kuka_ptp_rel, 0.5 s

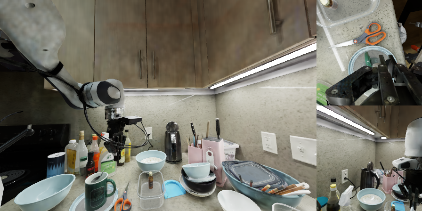R joints 6 -28 19 -153 7 126 -90, 346 153 212, 1 -6 -100, -94 -35 1, 10. Camera 55 -248 403, 85 52 8, 53 -85 -3

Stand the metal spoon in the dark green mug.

PTP_REL {A1 -2.88, A2 7.03, A3 15.08, A4 2.92, A5 -13.79, A6 -0.59, A7 21.36}
GRIP(0.0)
